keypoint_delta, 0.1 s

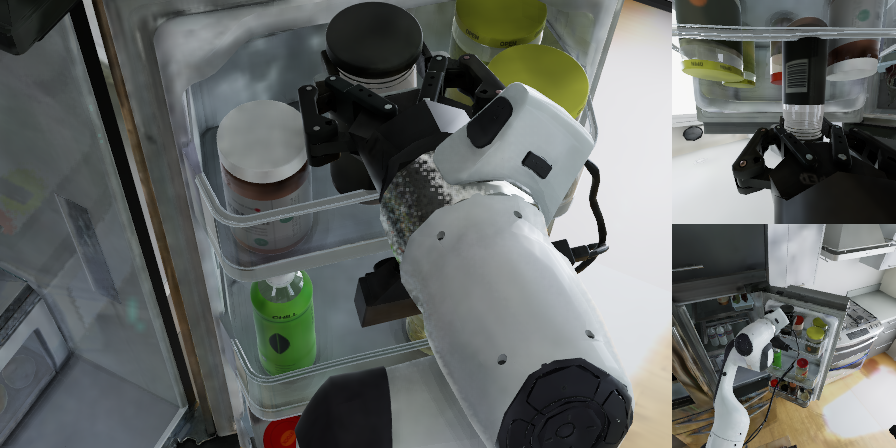R 26 522 502, -23 25 94, -97 0 -24, 63. Camera 1329, 0 83 56, 100 0 0

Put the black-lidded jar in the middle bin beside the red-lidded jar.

R503433487463494491541494511
